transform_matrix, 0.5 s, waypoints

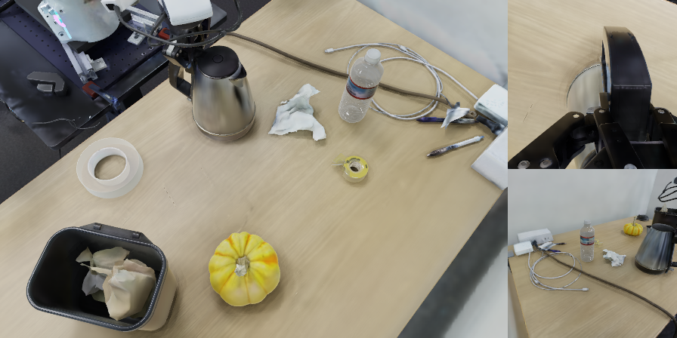R 384 8 157, -1 0 -100, -27 96 0, 31. Camera 825 -312 743, -30 34 -89, 75 66 0
matrix: -0.962 -0.273 -0.010 0.384 -0.273 0.962 0.002 0.008 0.009 0.004 -1.000 0.157; gripper: 0.031

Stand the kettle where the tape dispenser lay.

matrix: -0.957 -0.289 -0.005 0.385 -0.289 0.957 -0.004 0.009 0.006 -0.003 -1.000 0.183; gripper: 0.000
